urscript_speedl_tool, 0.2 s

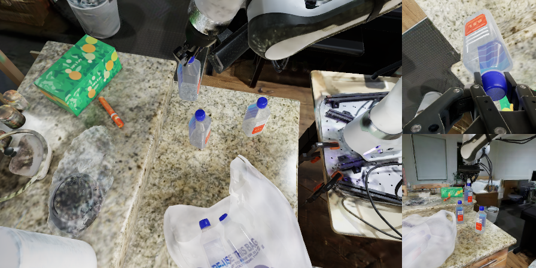R -26 523 486, -26 93 24, -68 0 -74, 31. Camera 808, 1 90 44, 100 -1 0

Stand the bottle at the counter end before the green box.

speedl(in_tool([0.006, -0.002, 0.005, 0.02, 0.00, 0.02]), a=5)
rq_move(254)
